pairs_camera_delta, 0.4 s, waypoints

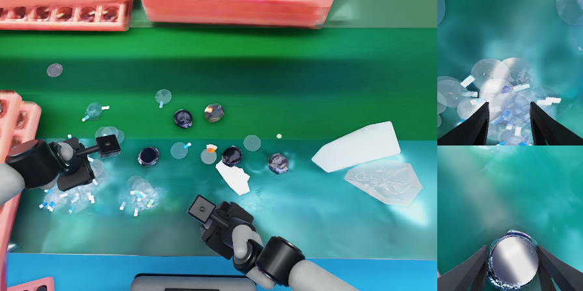R -18 171 755, -50 -4 86, 53 -80 27, 46. L -311 66 777, 2 34 94, 42 85 -31, 39. Camera 794, -2 -32 -95

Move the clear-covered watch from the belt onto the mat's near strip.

R: position x=-2 y=+1 z=+4 rotation rx=+0.4 ry=+0.0 rz=+0.1 grip=-5 | L: position x=-7 y=+1 z=+5 rotation rx=+0.7 ry=-0.6 rz=-1.0 grip=-5
